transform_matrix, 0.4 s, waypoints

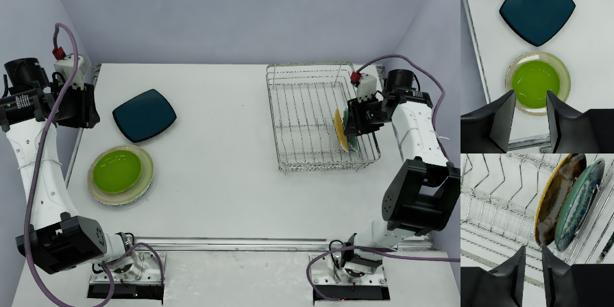R 368 -327 167, 46 33 -82, 40 -91 -15, 18. L 307 378 308, 69 -13 -72, -18 -98 0, 36. Camera -164 16 962, 49 1 -87, 1 -100 0
right matrix: 0.795 0.398 0.457 0.368 0.262 -0.906 0.333 -0.327 0.547 -0.145 -0.825 0.167; gripper: 0.018
left matrix: 0.704 -0.179 0.687 0.307 -0.126 -0.984 -0.128 0.378 0.699 0.004 -0.716 0.308; gripper: 0.036

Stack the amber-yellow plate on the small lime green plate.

right matrix: 0.797 0.384 0.466 0.383 0.254 -0.913 0.319 -0.318 0.548 -0.136 -0.826 0.133
left matrix: 0.704 -0.181 0.687 0.307 -0.126 -0.984 -0.130 0.377 0.699 0.005 -0.715 0.308
